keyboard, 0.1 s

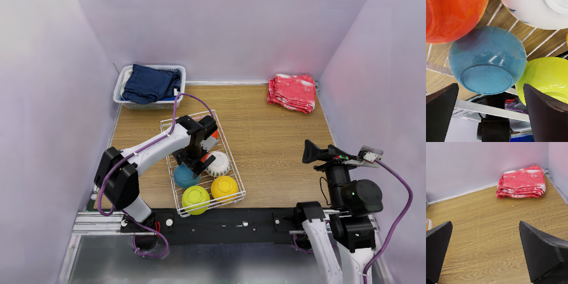R 346 551 303, 6 -9 99, 95 30 -3, 85. L -94 745 298, -1 100 -2, 74 0 -67, 85. Camera 855, 0 87 49, 100 0 0

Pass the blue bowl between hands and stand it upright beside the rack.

L> f1 s1
